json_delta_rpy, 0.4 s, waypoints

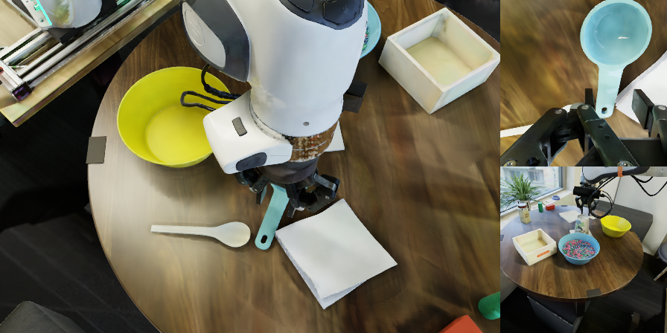R 752 -133 56, 2 -8 -100, 95 32 -1, 43. Camera 881 -328 615, -30 33 -89, 74 67 0

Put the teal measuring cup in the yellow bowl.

{"arm": {"position": {"x": -0.4, "y": 1.6, "z": -27.8}, "rotation": {"roll": -0.2, "pitch": -0.3, "yaw": -0.4}, "grip": 0.50}}
